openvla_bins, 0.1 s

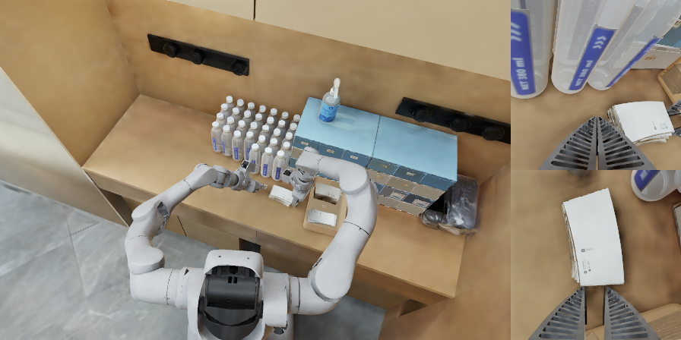R 196 157 1494, -2 54 84, 57 -68 45, 26. L 46 81 1532, 58 17 80, 75 27 -60, 0. Camera 1351, 3 -54 -84

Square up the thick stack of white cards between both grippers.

127 127 128 128 128 128 56 128 129 127 128 128 128 0
